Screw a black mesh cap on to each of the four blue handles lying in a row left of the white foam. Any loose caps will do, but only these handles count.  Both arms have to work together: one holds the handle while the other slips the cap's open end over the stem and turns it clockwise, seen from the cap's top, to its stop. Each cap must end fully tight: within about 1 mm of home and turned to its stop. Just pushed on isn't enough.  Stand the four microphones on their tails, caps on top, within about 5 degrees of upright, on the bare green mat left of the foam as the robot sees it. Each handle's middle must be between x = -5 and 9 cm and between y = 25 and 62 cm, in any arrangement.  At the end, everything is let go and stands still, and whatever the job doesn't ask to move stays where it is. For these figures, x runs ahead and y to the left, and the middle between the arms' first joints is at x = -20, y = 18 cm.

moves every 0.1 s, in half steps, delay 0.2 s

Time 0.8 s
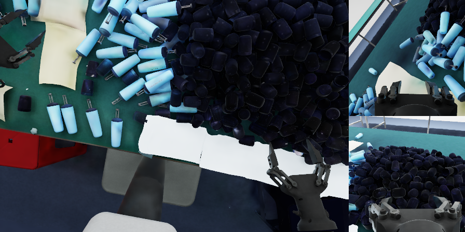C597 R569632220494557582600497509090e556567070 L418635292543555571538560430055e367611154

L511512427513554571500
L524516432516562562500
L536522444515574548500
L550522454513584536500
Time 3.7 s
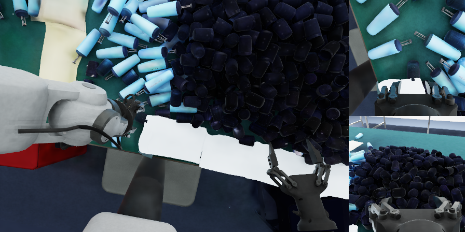C597 R569632220494557582600497509090e556567070 L475661228514598484542509590055e407520253

L501570494490494500500
L502570491494496499500
L504562489
L504542489
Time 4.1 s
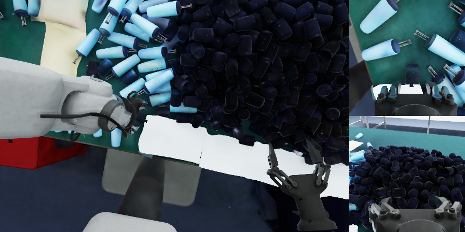C597 R569632220494557582600497509090e556567070 L476672228515597480539513591055e409528255

L503526493
L502512498500498500460
L502504498500500500460e490514500
L499500496498500500460e488512500
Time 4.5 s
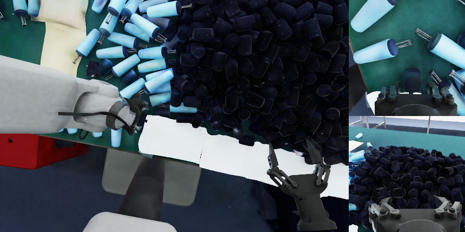C597 R569632220494557582600497509090e556567070 L476679226516597479539513591055e412535257

L501500496498500500465
R507498513502492489463 L496498501500500500465
R513498526502484479463 L490496502500500500465
R517492558506468458474 L483478505500498500490
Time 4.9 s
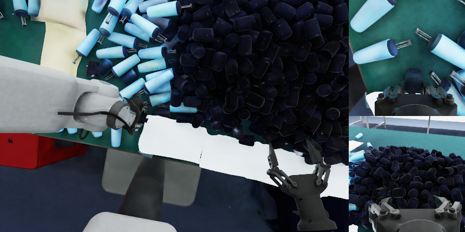C597 R569632220494557582600497509090e556567070 L476680226515597479539513591036e410536257

R520484586511452441492 L481460506498496500490
R496476611516440436500 L483444505491478506490
R476470623518434434500 L483438507486462511490
R441468621521434441500 L486444513476438513490
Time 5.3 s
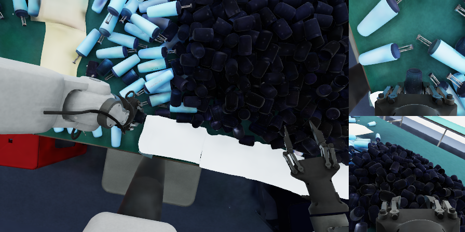C597 R574631230493555583590468528054e571567077 L474676228516597479537514592036e407532256

R416466616525434450500 L483452516470420516490
R390474596523436459500 L480460522469412520490e457476480
R381476583522438463500 L482462524467410520490e476464482
R368482564521440470500 L475466527468410522490
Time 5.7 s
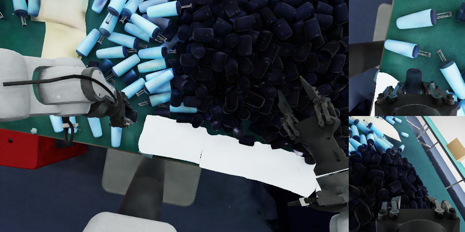C597 R561624256473546585543427553054e599562105 L469663229518593468482536592036e393528251

R365488550519442474500 L472466526468410522490
R355496531518440476500 L476464523468410522490e484454479
R353500522518442476500 L476462523468410522490e496444478
R351510500515444481500 L470464526472412522490
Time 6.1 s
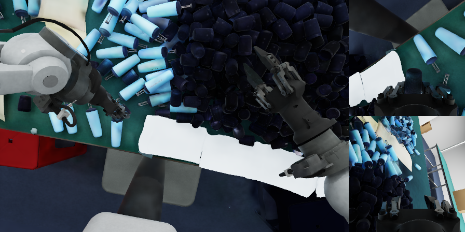C597 R539619268451540578510414551054e613548134 L466657234527588460430546554036e387523247

R349510488515444485500 L470464524472410522490
R354510479516444487500 L469462518478410523490
R352510473514446487500 L467460520486414525490
R361510463512448490500 L464456515492414524490e449450436
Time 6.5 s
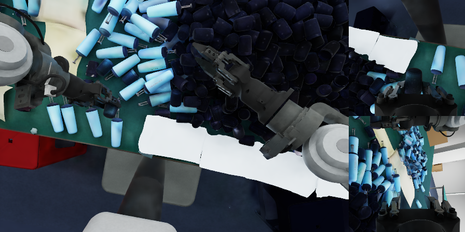C597 R506618270426538556478408534054e610533171 L460648240542584466410535475036e384510240

R365508454513448493500 L464454515497414525490e444458431
R376512448513452493500 L467452510495416525490
R379512440511454496500 L470452514497416527490
R389510440509456496500 L470456516499422525490
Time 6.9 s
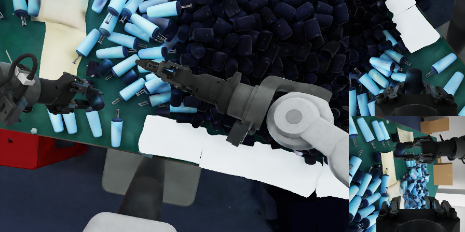C597 R480619262413539530463408513054e601531194 L451640246539591490442516420036e376500229

R400510446509460496500 L476458513500432522490e486482470
R428506463508472499500 L486470511501452514490e501484484
R452506472504482499500 L497478507501472508490
R477504488502492500500 L495490505501488506490
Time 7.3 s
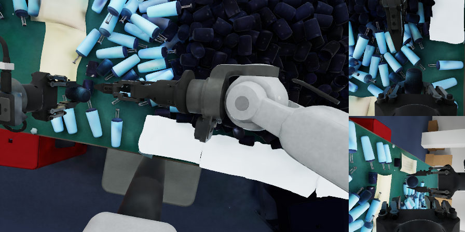C597 R459621251409540508460409495054e590531208 L443632249523597506492508401036e374493221

R491500496 L503496504e510492498
Le508494500
hold
hold
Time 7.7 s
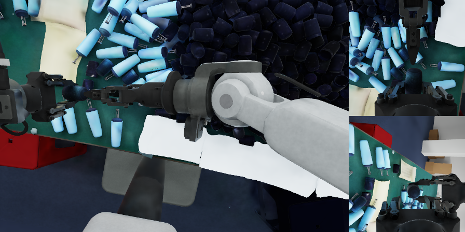C597 R455622249409540503460409492054e586532212 L443630249519598507500507400036e375491220

hold
R482504499502502500500
R463508497502504500500
R439518489 Le535472500
R425528490500500502500 Le545466500
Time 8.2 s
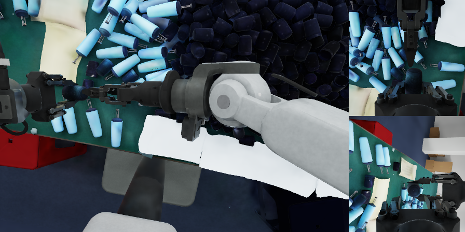C597 R453622250409540505459409491054e585533213 L443630249519598508500508400036e376490220

R440524493 L494500501
R458520492
R480510500498500498460
R493504497498500498460 Le538472499
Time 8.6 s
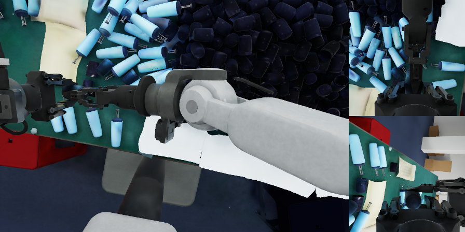C597 R442626249408539506460409491054e579538219 L442630250519598508500508400036e380487220

R500500500500500500460 Le542472498
R500498500500500500464
R500500500500500500464 L500500500500498500519
R500500500500500500464 L500500500500498500519
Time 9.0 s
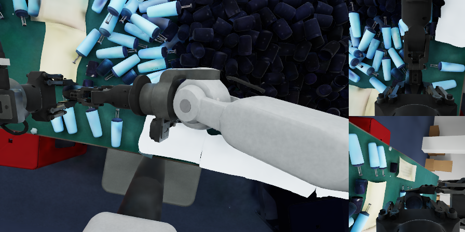C597 R439627249409540506460409492036e577539221 L443630250519598508500508400036e384484220

L500500500500500500516
L500500498500500498505
hold
hold
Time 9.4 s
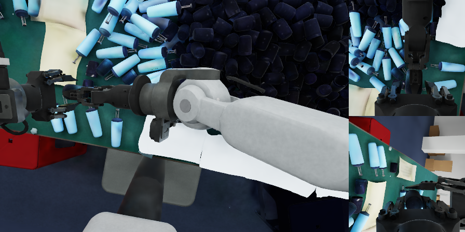C597 R439627249409540506460409492036e577539221 L443630250519598508500508400052e385484220

hold
R514492499 L496504499
R530486498502500500490 L490506500
R559476501522490500490 L484518491496488499500e499504506
R580470501540482498490 L483528483491478498500e494514513
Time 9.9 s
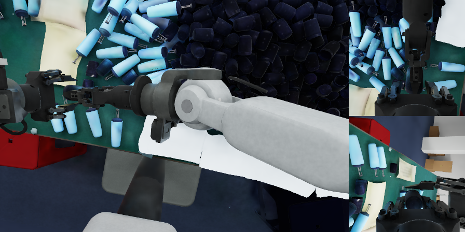C597 R440627248408540506460409492036e578538220 L442630250520598508501508400053e385484220

R587468510566472496490 L491546463481454495500
R587466508589462495490 L502558449472434493500
R581470507591460495490 L512568437468424490500
R574474506587462496490 L520570433466416490500
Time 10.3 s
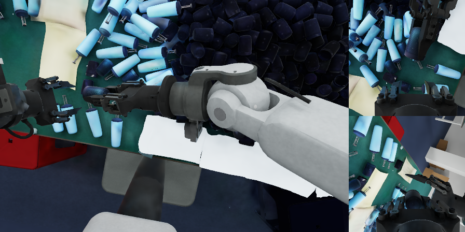C597 R455620248408539503464422449036e587531211 L440637244521598504527498404053e381490223

R554480506560472497490 L519574429463414489500
R538488507536484497490 L517574430463416489500
R519494505518494499490 L510570435466422490500
R509500504 L509564441470430489500e440598495
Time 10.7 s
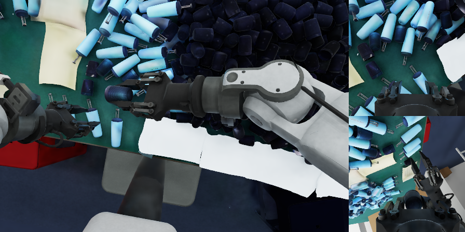C597 R467615248408540502480459411036e593526204 L444649232529596495572475435053e374504231

L504546458478450494500e453574489
L501530473485470497500
L502512491493486497500
L500506498
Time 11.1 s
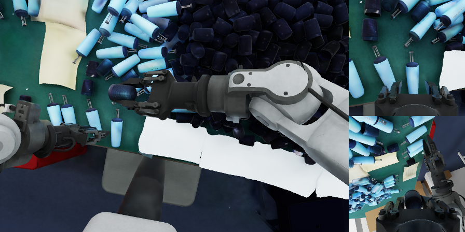C597 R469615249409540502483466408036e593525202 L447662219539592492591460487053e363523231

hold
hold
hold
hold
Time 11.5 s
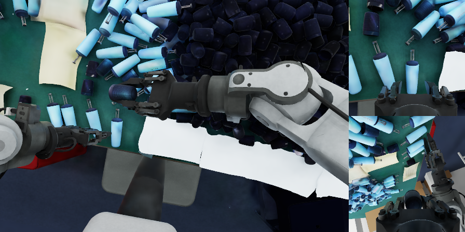C597 R469615249409541502482466408036e593525202 L447663218540591491591459491053e364525232

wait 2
L509520504493504507500
L520540508485506515500
L528560509488508512500
L529574505492506510500e555572553
L517558495495502505500e523566526
L514536497
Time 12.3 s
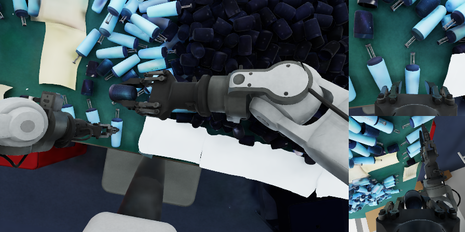C597 R469615249409541502482466408036e593525202 L451670219533593483593465491053e374529241

L506518497500500500460
L502506500500502500460
L500500500500500500460e482514489
L500500500500500500467e475518486
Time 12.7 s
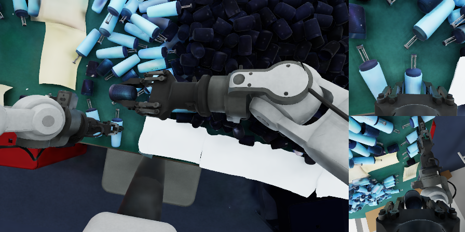C597 R469615249409541502482466408036e593525202 L453679218531593481594467491038e377539245

L500488498500500500467
L500476498500502500467
L495450507506514501490
L488432514512524500490e461458465
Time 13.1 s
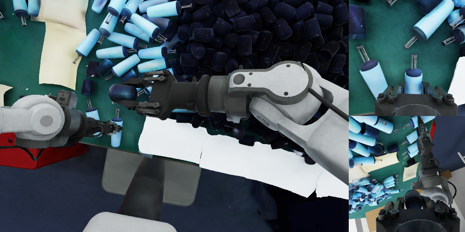C597 R469615249409541502482466408036e593525202 L453678219531593481594467491034e374539243

L480420534524546498490e455444456
L470418548534566496490
L465416562540578496490
L459418563542582496490
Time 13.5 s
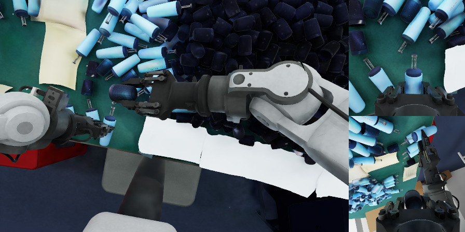C597 R469615249409541502482466408036e593525202 L449664224527595485587469461034e368529237

R486504499 L460416569540582498490e487406443
R471510499 L458412569537580503490e508392448
R444520494 L456416569534572508490
R426526494 L461422564530562507490
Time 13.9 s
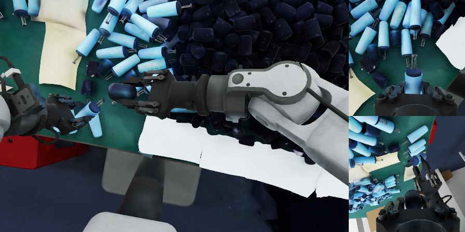C597 R468615249409541503482466408036e592526204 L441647237524597497545487412034e364512226

R435522492 L476444547523544504490e529424460
R451516491 L486464533517526503490e539434478
R473510497 L490484514507514503490
R487504494 L499496506
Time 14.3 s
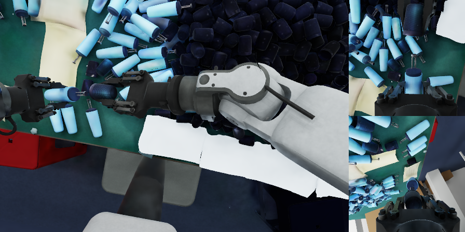C597 R457619249409541503482466408036e587528211 L434633248521598506506505400034e368495217

R496500499 L501500508
R496498499 L503500507
R496498499 L503500506
R496498499 L503500506
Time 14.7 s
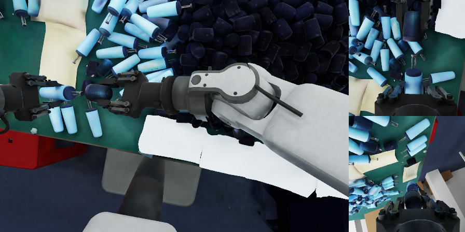C597 R455620249409541503482466408036e585529213 L433632249520598506502506400034e370492215

L503500504
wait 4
R487508498
R473516499502502500490
R453524497
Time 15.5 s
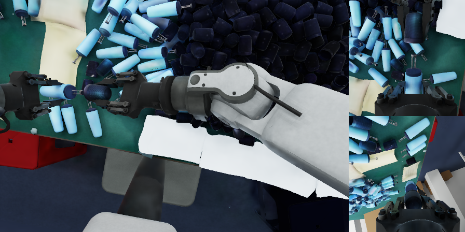C597 R454620249409541503482466408036e585529213 L434632250521598507502507400034e370492216

R438528495
R444524494
R455518496
R469512500
